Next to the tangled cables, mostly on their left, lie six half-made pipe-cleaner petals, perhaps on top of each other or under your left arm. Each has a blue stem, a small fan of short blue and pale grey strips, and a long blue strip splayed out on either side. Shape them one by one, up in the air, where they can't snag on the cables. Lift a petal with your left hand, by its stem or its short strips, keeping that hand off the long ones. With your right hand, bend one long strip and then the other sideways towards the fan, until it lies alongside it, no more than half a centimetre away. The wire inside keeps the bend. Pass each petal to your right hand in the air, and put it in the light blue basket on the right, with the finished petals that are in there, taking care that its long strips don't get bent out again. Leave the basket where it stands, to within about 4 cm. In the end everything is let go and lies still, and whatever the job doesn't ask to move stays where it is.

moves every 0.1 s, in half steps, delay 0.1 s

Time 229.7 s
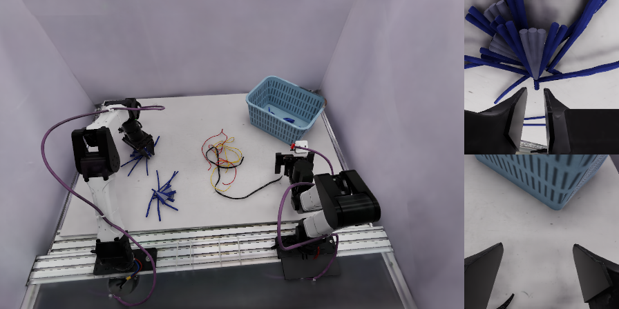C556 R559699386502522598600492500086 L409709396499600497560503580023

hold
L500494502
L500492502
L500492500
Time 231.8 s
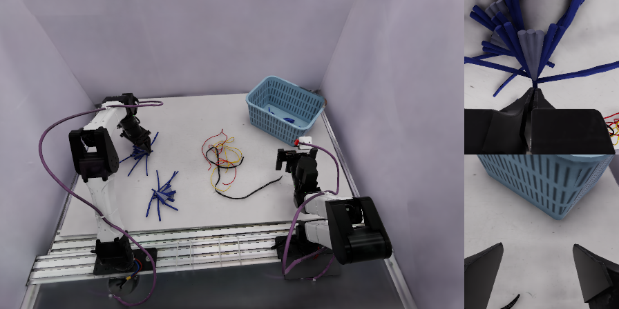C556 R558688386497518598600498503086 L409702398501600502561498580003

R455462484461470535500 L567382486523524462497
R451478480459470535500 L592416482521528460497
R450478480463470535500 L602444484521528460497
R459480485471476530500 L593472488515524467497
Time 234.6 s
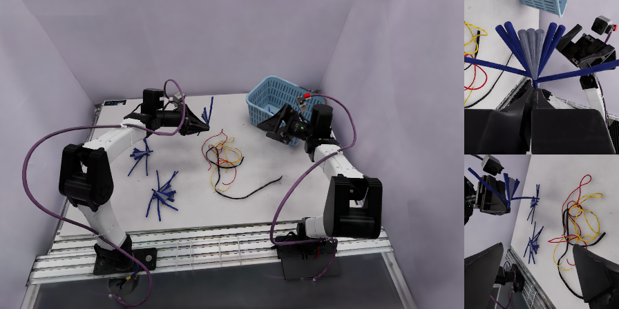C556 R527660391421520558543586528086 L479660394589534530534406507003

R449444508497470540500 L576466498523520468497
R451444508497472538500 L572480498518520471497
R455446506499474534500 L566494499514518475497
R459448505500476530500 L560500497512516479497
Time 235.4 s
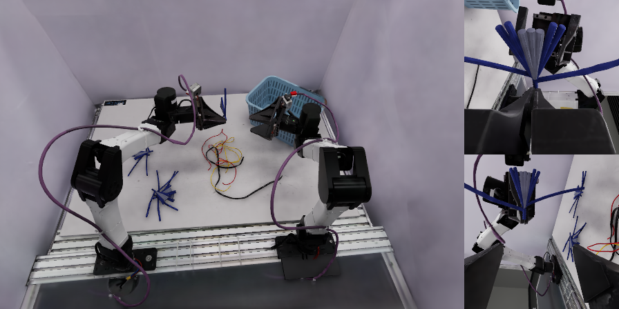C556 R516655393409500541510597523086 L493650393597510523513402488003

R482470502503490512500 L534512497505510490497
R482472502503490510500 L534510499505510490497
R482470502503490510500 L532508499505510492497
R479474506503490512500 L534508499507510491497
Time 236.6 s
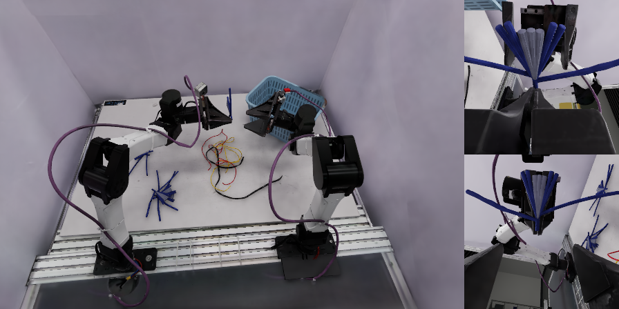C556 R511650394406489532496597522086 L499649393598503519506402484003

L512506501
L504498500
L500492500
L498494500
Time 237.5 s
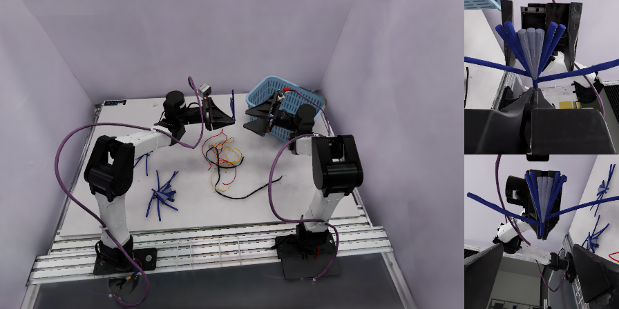C556 R511650394406489532496597522086 L501650393599501516504402483003

R458506502502492496500
R454512500500492496500
R456510498496496496500
R460508503494500496500
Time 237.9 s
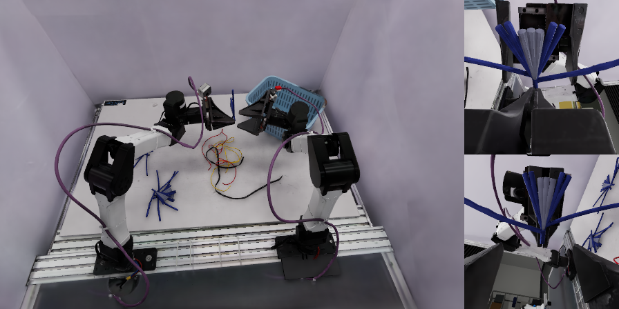C556 R504649393404489526495597523086 L501650393599501516504402483003

R473508516478504494500
R484504525467506491500
R493502534457506488494
R497502532451506486494
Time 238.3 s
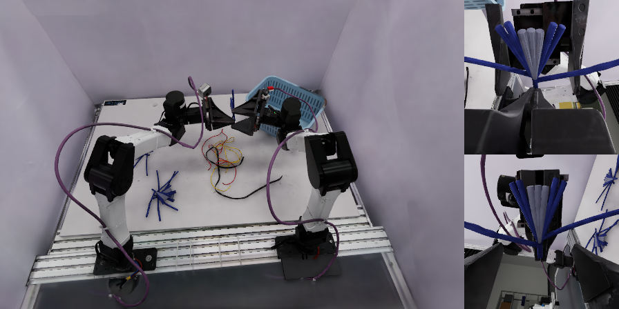C556 R499650395404494526497599513086 L501650393599501516504402483003

R498504526449504486491
R498506520447504486495
R499508516445502485492
R499510514445502485494
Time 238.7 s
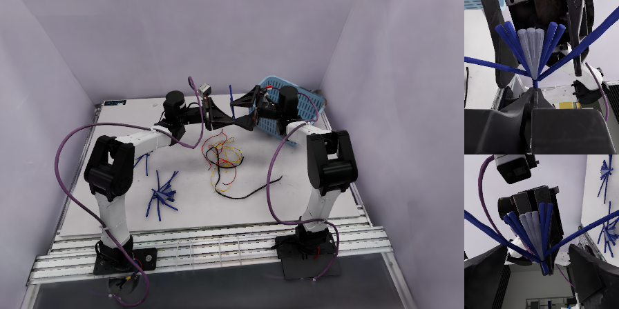C556 R499649401404505528502599489076 L501650393599501516504402483003

R500514506459500489493
R500520498473500492500
R501526492482498495500
R501522492490498497500
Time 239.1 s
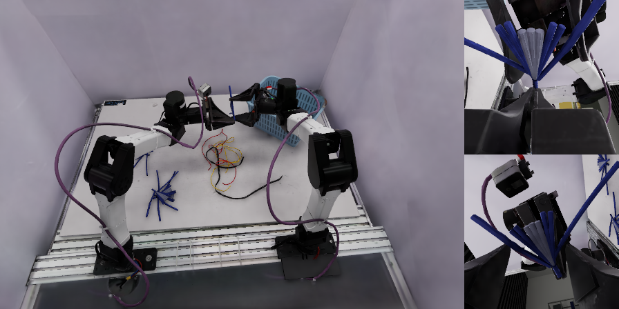C556 R499648403405514528506596472069 L501650393599501516504402483003

R501516492494498498500
R501512492
R498508506512498501500
R494500520528498504500
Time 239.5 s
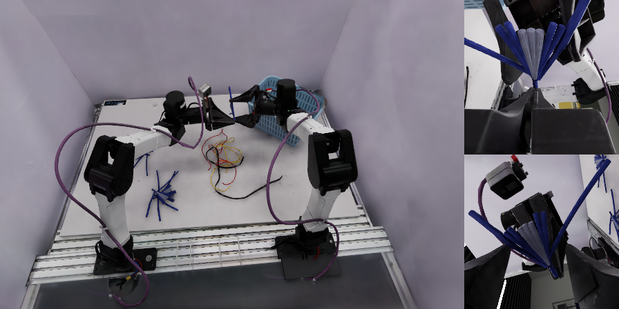C556 R499650403405516528507595469069 L501651393599501516504402483003

R494494530542498507500
R491486533549496510500
R494480526543498510500 L500496498
R496474526543500510495 L502496496
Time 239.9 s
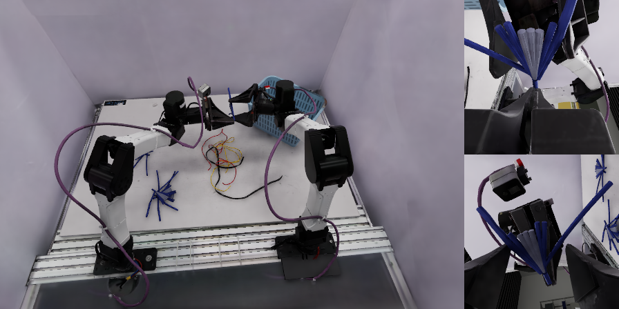C556 R498651406404510527505598482069 L500651394598502517505401484003

R496472526542502507495 L502494494
R496470526542502507500 L502494494
R498474522534502507500 L502494494
R498474520534502507494 L502494494
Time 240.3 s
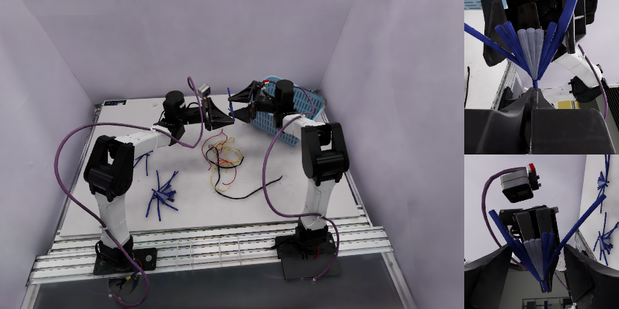C556 R497650409404503528502600497064 L500651394598502517505401485003

R499474518536502507494 L502496496
R496474522537502509495 L502496496
R498478520534502507500 L502496496
R499480514524502506495 L502496496
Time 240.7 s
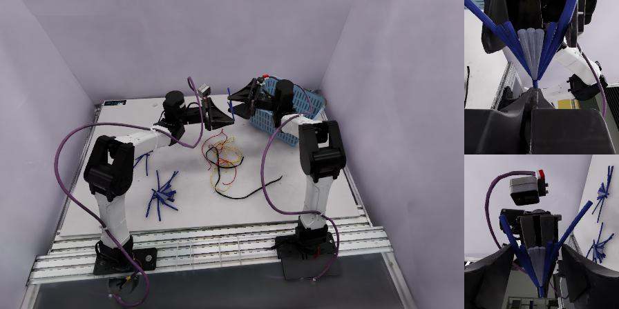C556 R496649411404498527500600508059 L500651393599502517505401484003

R501480508516502503495 L502496496
R501484506512502503500 L502496496
R501486506508502503500 L502498498
R501488506508502503500 L502498498
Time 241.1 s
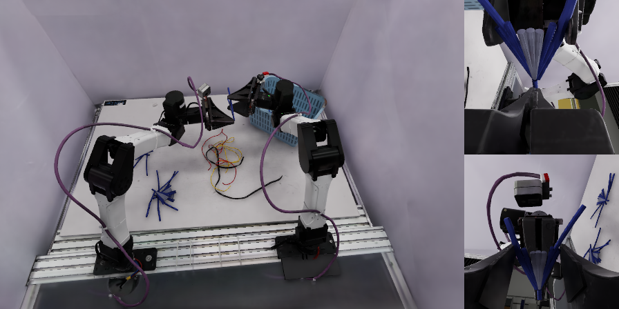C556 R496648412404494527498599516054 L500651393599501517504401484002

R501490506506502502500
R501492506504502502491
R502494504502502502491
R502494504502502502493
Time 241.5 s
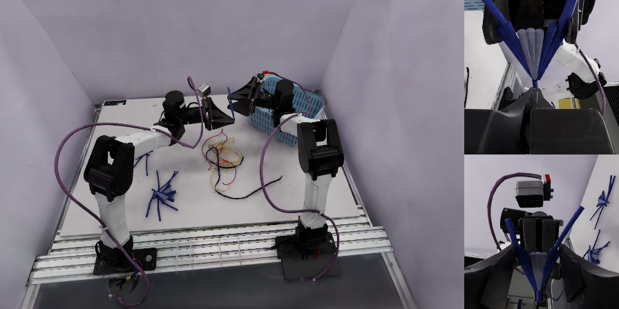C556 R496647412404493527498598518052 L500650393599501517504402483002

R502494504502502502494
R502494504502502500494
R502496504500502500494
R502496504500502500504
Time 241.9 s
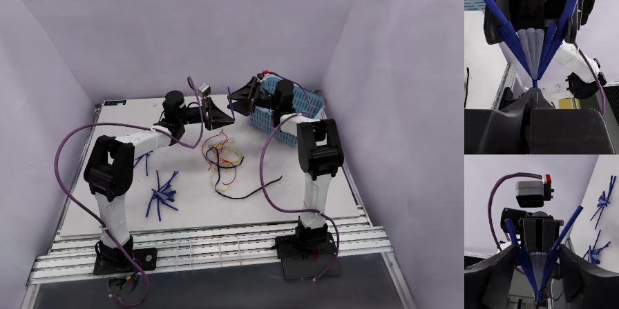C556 R496647413404493526497598518051 L500650393599501517504402483002

R502496504
R502498502
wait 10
L500502498500500502519
L500502498500500502519
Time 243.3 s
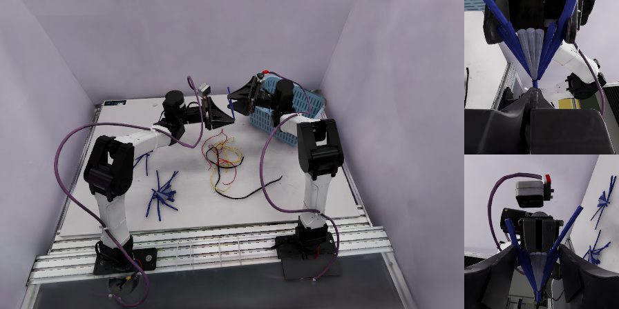C556 R496647413404493526498598518051 L500650393599501517504402483003

L500502498500500502516
R499498492 L495502508
R499498488502492498500 L486498519502492500500
R499498486502492498500 L486498521502490498500
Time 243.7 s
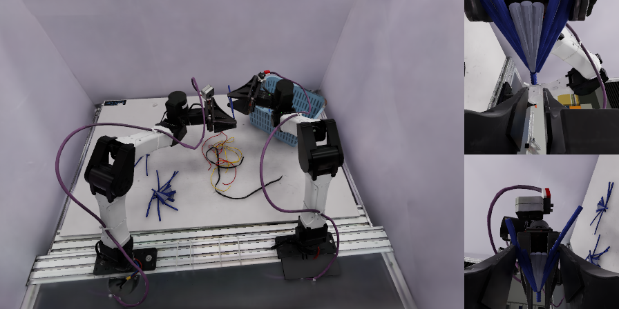C556 R496647415405492530498598517051 L502651390599502513504401484020

R499498486502492498500 L489498517502492498500
R523498494504494498500 L461502513498490500500
R548498504506496497500 L433506508494486501500
R544496504506496497500 L439508505494488501500
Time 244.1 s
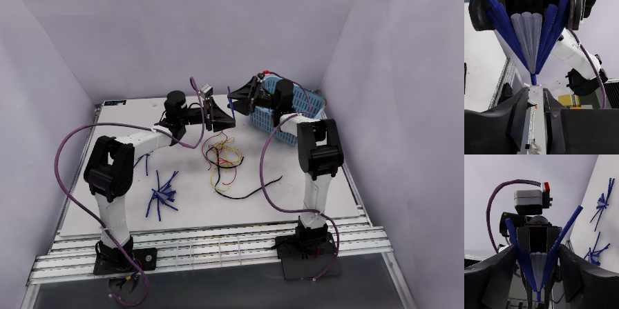C556 R497647413404493528498598517051 L500650391599502515505401484020

R563500517515500489500 L437522505485484507500
R568504522522498480500 L443540505475480512500
R551508514518498481500 L458550501471484514500
R553512516520498478500 L455558504465478515500
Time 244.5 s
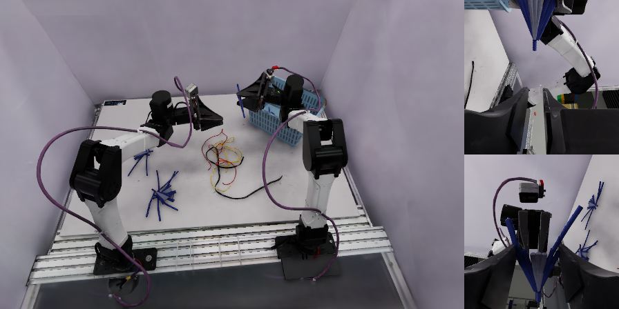C556 R506646417404496528503597525051 L490649392597505523508401488020

R551522514522498474500 L449562514462472517500
R559520519527498468500 L439572513454466520500
R563518519531498466500 L435574515452464522500
R569526520531500464500 L435572513452464522500
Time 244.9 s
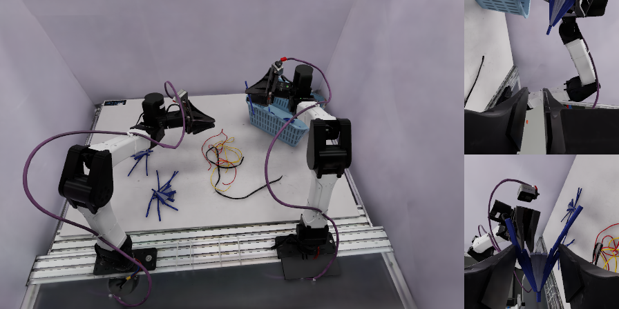C556 R514646421405504530515591538051 L482653394593515534515401503020

R567538518527498464500 L437576511450464522500
R563548515525496464500 L439580507448464524500
R561560517521496464500 L437582507446462524500
R563572517517498465500 L437582505446462524500
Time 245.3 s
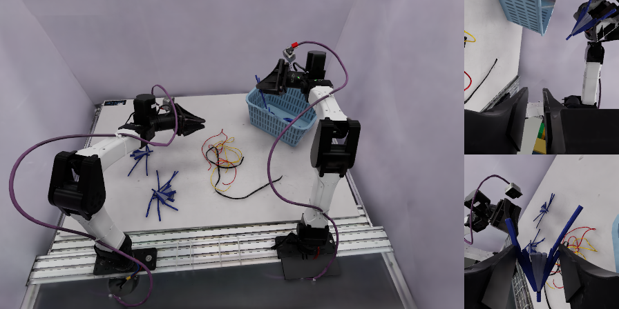C556 R525642426407514533531576557051 L472658396583530546521405524020

R565572519515500465500 L437578505446462522500
R565566519517500463500 L437572505446462522500
R566558522521500464500 L437566505448460520500
R567556520521500464500 L439556507450460520500
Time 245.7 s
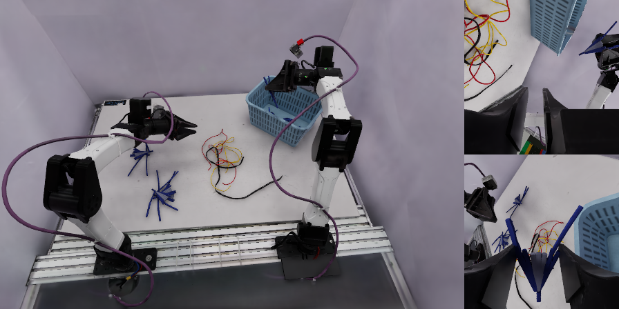C556 R534646430410525537544560567051 L463666396571549551525415547020

R567556520521500466500 L439550507450460518500
R568554524521500466500 L439548509450458518500
R568554526523502466500 L437552507450458518500
R568554528523500466500 L437560505448458518500
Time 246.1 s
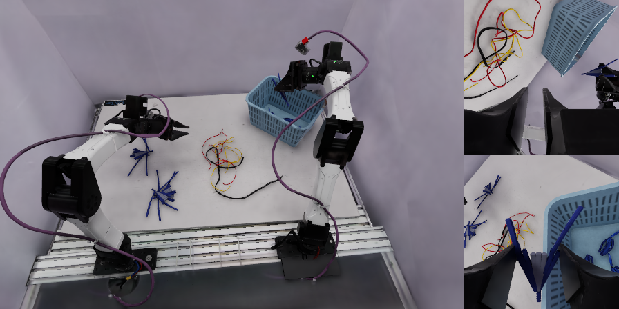C556 R544649434416534543554540574051 L454670397556564552523427565020

R568556528521500466500 L436570503444458519500
R568562532521500462500 L435576505442456519500
R567574534517500461500 L434586502440456519500
R560590529509500461500 L432592498438456519500
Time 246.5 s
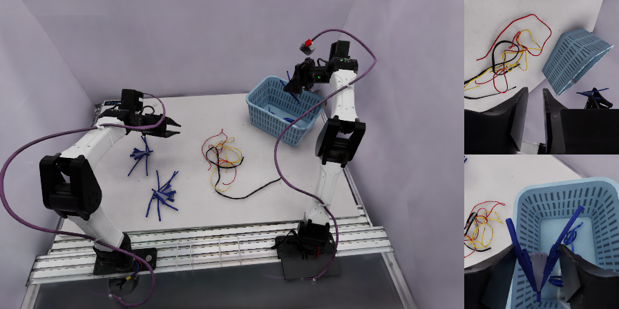C556 R554652438423541549560517578051 L446671399541577549515441579020

R552600528503500462500 L432590496440456519500
R536610521495500465500 L430586496440456519500
R525612514489500469500 L430586494440456519500
R511612507482498474500 L426586492440454519500
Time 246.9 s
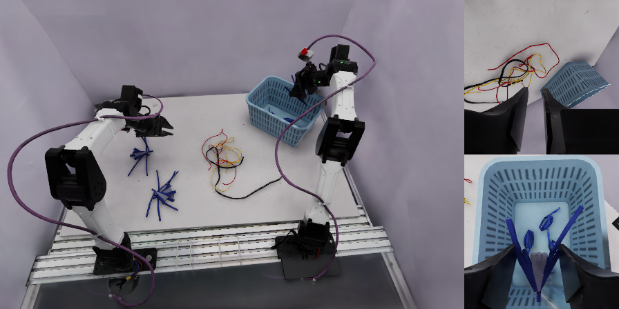C556 R561661442433552553562501579051 L437677401527588539504458591020

R504620502476500478500 L425588488440454521500
R494622500471498482500 L425590484440456521500
R488616497473498484500 L425588482440456521500
R488604495475498486500 L427588480446460518500
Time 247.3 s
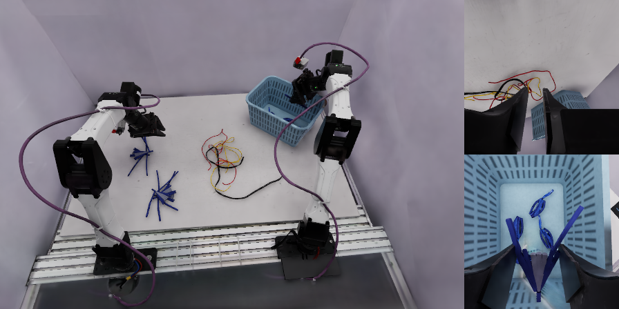C556 R564672443440562550562497578051 L427682403513596525490476596020

R490590495479500486500 L432588476449464516500
R491586493479500488500 L440588473455470514500
R491588493479500488500 L448584478461476513500
R489590493477500490500 L456582476467480509500
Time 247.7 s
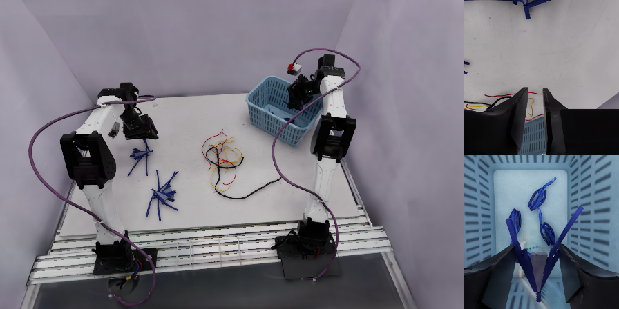C556 R563680444445569547562496579051 L418689404504599512477489597020

R489586491477500492500 L462578479471484508500
R491572491480500494500 L472566480475488506500
R491558491484500495500 L476566480478490504500
R491546493488500495500 L482564480478492504500
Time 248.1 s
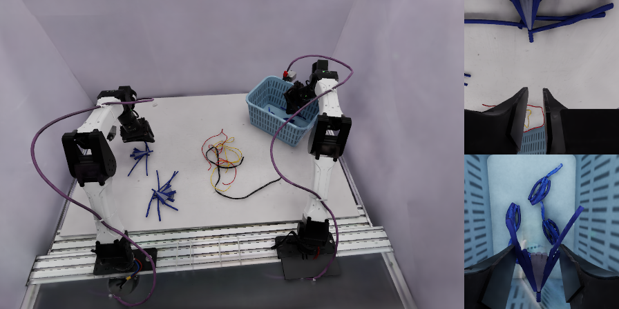C556 R563688444449575542562499579051 L414693404502600507473494596020

R490544495488500497500 L481564482480492504500
R488544495488498499500 L483564483480492504500
R488548495488498499500 L483564483482494502500
R489550493486498499500 L485564483482494502500
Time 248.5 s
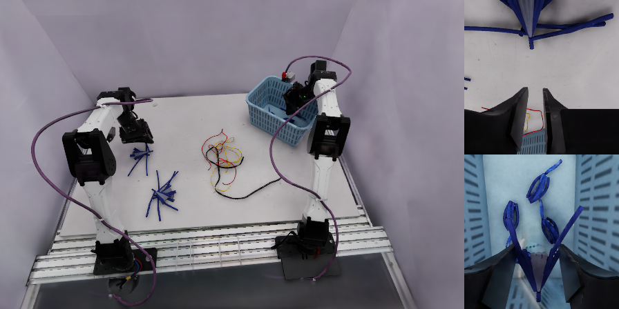C556 R563690444451577541562497578051 L412695404501600506472495596020

R487550493486500497500 L483568483482494502500
R487546493486500499500 L486572481480494502500
R487542491488500499500 L488572479480496502500
R487538491490500501500 L492568477480496502500
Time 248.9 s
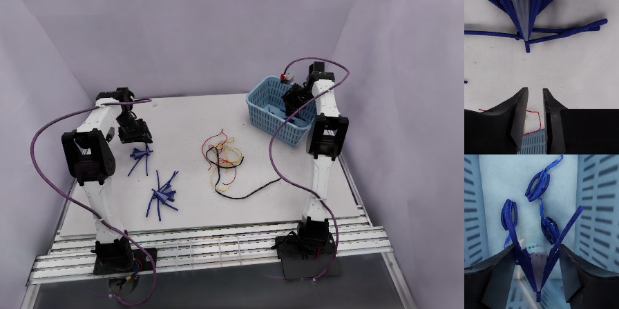C556 R563692444452578540562497579051 L411696405501600507471494596020

R489534491490500501500 L492564475480496502500
R489534491490500503500 L494560475480496502500
R489534491490500503500 L494560475480496502500
R487534491490498503500 L494560475480496502500
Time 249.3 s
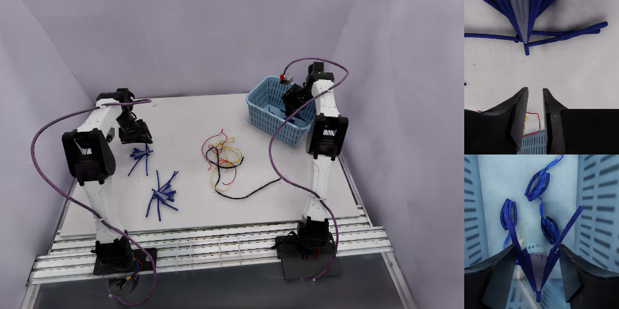C556 R563692444453579540562497578051 L410697405501600506471494595020

R489532491490498503500 L494554475482496502500
R491530491490500503500 L496536482488498501500
R493522491492500503500 L497510492
R497506494 L498494500
